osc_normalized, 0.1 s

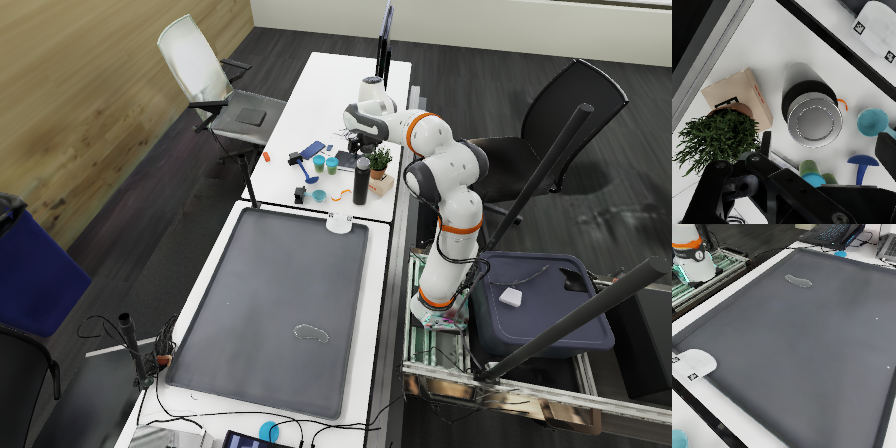R 342 -497 298, -1 0 -100, 81 58 0, 88. Camera 261 591 1258, 11 -59 -80, -98 -19 1

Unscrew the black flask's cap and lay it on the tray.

[-0.001, 0.000, -0.038, 0.000, 0.000, 0.000, -1.00]
